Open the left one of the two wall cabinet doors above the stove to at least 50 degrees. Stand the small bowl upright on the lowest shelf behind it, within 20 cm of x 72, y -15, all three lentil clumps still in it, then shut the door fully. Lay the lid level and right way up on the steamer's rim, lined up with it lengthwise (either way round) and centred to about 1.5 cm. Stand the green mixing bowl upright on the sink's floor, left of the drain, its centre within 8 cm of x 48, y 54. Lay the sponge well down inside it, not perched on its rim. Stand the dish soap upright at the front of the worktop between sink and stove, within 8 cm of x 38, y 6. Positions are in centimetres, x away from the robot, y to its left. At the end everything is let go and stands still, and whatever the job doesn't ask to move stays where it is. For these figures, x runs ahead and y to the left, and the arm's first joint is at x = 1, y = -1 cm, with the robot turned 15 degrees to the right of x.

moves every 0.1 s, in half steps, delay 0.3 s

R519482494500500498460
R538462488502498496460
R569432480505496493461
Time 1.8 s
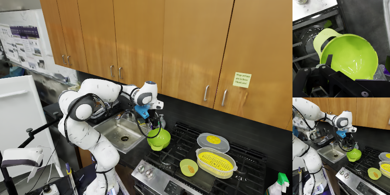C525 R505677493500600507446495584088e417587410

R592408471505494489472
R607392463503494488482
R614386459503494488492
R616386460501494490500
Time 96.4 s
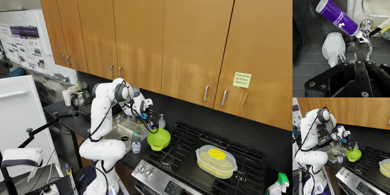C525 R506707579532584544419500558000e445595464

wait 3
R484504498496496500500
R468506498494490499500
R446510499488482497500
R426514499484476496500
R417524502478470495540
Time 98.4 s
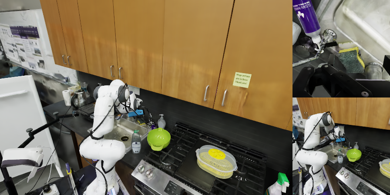C525 R479723595521593531403523497086e445605478

R516548581476464497500
R512538566482474498500
R509534560486478500500
R506528551486480500500
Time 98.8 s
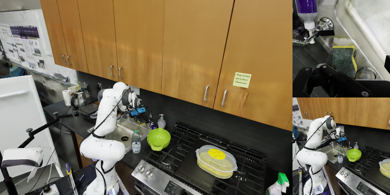C525 R481730605519595523407525474086e448615486

R505522545488482501500
R505518539488484501500
R503512529490490501500
R501510524492492501500
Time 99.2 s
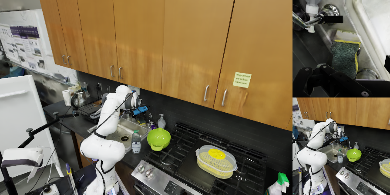C525 R482735612518596519410524463086e450624493

R500508520492492501500
R498508518492492503500
R500508518492492503500
R500510518494492503500
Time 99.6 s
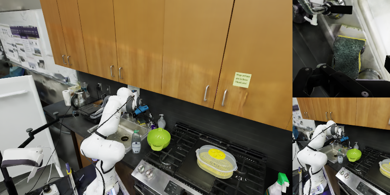C525 R483737616517597517413523458086e452631496

R498508516494494501500
R497506510496496502500
R495502505
R494498501
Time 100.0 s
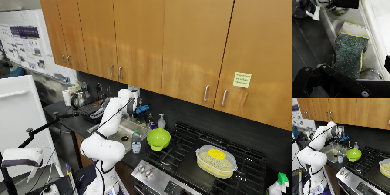C525 R484738619517597516414522454086e452635497

R494496497
R494496497
R494496497
R496498498
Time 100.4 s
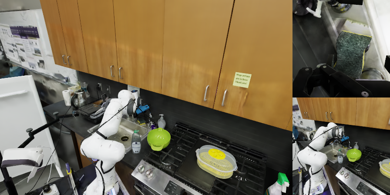C525 R484739620517597516415522453086e452637498

hold
hold
hold
hold
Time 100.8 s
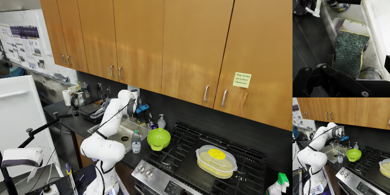C525 R483738619516598515415521452086e453637498

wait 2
R505512507
R510524513
R516540520
R519550526
R515540524
R515540524
R513534522
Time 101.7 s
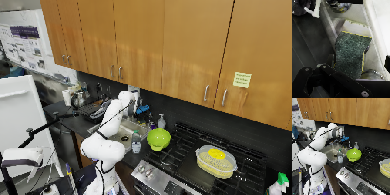C525 R485742620516598514414521452086e453641499

R512530520
R510528517
R506524515
R505520513
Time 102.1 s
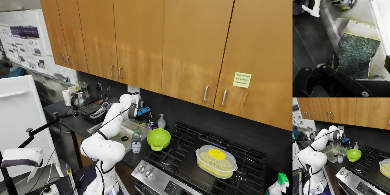C525 R487748623516598514414520452086e454648501

R503516510
R503516508
R503516508
R503514506
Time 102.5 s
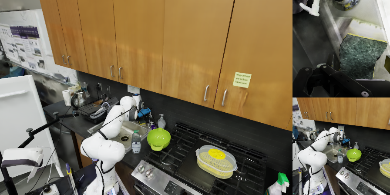C525 R488752624516598514414521453086e455653502

R503510506
R502506504
R502502504
hold
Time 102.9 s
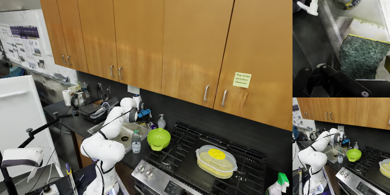C525 R488754624516598514414521453086e455656502

hold
hold
hold
hold
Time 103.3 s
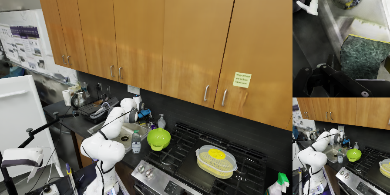C525 R488754625516598514414521453086e455657503

hold
hold
hold
R498500500498500500460
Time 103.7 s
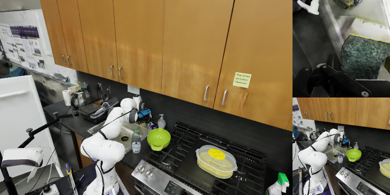C525 R488754625516598515414521453086e455657503

R498500500498500500460
R498500500500500500460
R498500502500500500460
R500500500500500500460
R500500500500500500460
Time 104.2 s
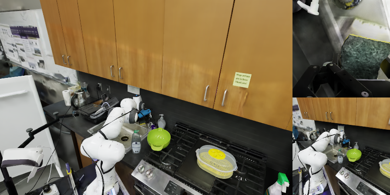C525 R488754625516598514414520452061e455657503

R502500498500500500460
R502500500500500500460
hold
R499476492
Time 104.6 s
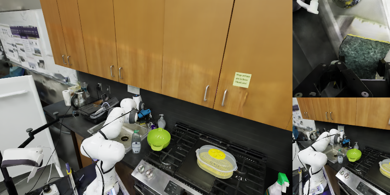C525 R488754625516598514414520452052e455657503

R498452482502502500490
R500414464506508499490
R501384444512514499490
R502370418516522502490
R499370393520530504490
R489396372517530508490
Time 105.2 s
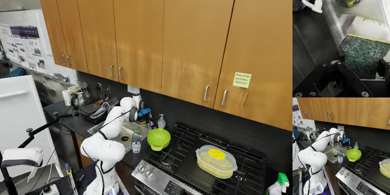C525 R489747625516597517414523454052e454649501

R477426354515530510490
R473464372509520509490
R466480379509518511490
R462484385510516513490
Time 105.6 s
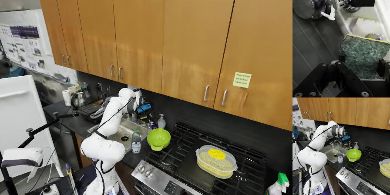C525 R490730617518595525409525468052e453628494

R458484384512516516490
R456480380512516516490
R454474378514518516490
R454470378514518516490
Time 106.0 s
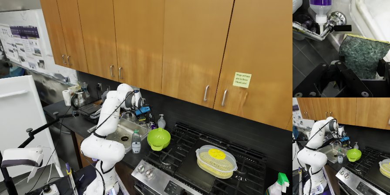C525 R487729604515595527405521476052e452615485

R465460375512518514490
R475452374508520513490
R483452395507516509490
R495436389505520507490
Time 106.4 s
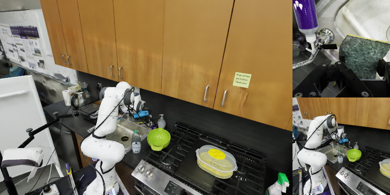C525 R483728591510595531402515485052e451606477

R507424380503524506490
R518412365503530506490
R526404352501532506490
R515426379499524506490
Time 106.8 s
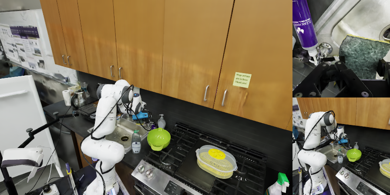C525 R484722579509595531401511494052e450597466

R513426375497524506490
R514424371497526506490
R521420360495530505490
R526416352495532505490
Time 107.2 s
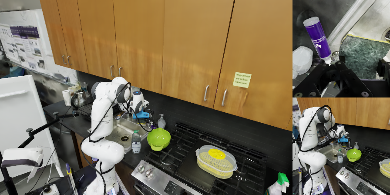C525 R490710564510595530401508507052e447590452

R527426358493530505490
R526440368494528503490
R517462397494520501490
R522480404492520499490
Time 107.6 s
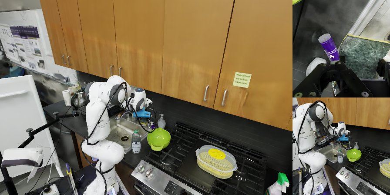C525 R496700548510596526402505521052e443586438

R528492405488520499490
R538500402486524498490
R545502399484524498490
R547502399484524498490
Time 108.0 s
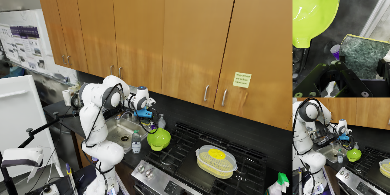C525 R500695536510597522405503531052e440584428

R544500401484524498490
R544500401484524498490e476500479
R540498406484524498490e478500481
R529498425486518496490
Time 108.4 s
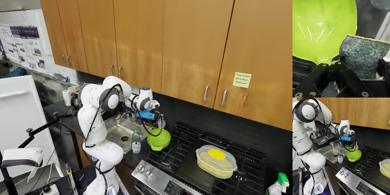C525 R508696524511599513409504541052e439584425

R522496436488516497490
R517496446488514497490
R516494450488512497490
R518494454491512495490
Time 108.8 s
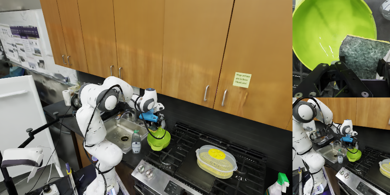C525 R514697513510599507413505549052e438584425

R515492463493510495490
R512494467493508495490
R510492467493508495490
R512494467493508495490
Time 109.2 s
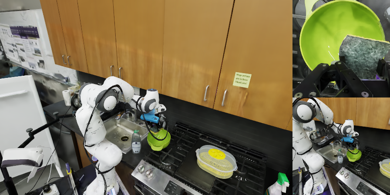C525 R517697509509600503415506553052e438584424

R512494467493508495490
R514494465493508495490
R512494471495506495490
R509494475495504495490
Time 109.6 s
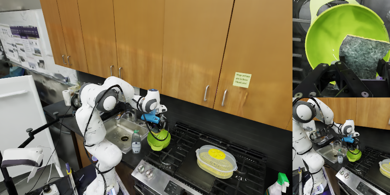C525 R518697506509600501416507555052e438584424

R504494480495504495490
R502494482495502495490
R502494482495502493490
R502496482497502494490
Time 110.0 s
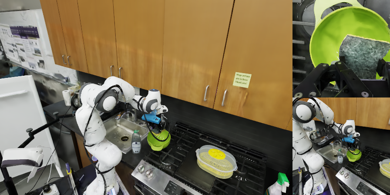C525 R519697505509600500417507556052e438584424

R500496486497502496490
R497496488
R495498491
R495500495
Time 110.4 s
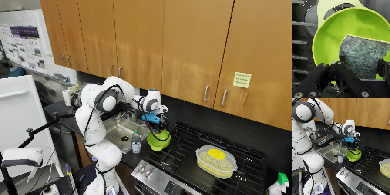C525 R520696504511599498418510556052e438584424

R494502497
hold
hold
hold
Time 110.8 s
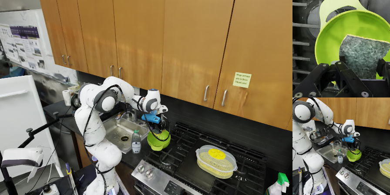C525 R519696503511599498418511556051e437584423

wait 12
R504516502
R506530503500502500490
R508556501
R510574501500504500490
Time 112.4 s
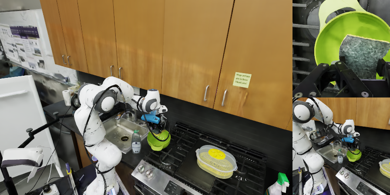C525 R519696503511599498418511556051e438584424

R512588499500506500490
R514590500500506500490
R512568499
R510558499
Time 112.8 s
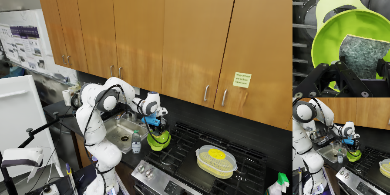C525 R520704503512599499419510557051e440584427

R508550499
R508544497
R506540497
R504536497
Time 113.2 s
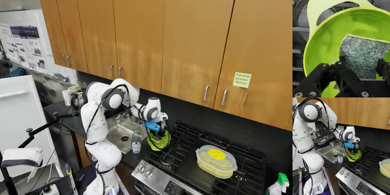C525 R521714503511599499419510558051e445585432

R504532497498504500490
R504528497
R504520497
R504520497
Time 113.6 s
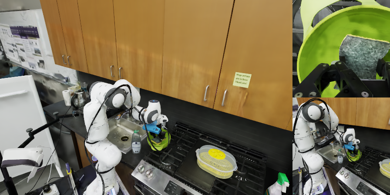C525 R521719503511599499419510558051e448586435

R504520497
R505522495
R503518494
R503514494
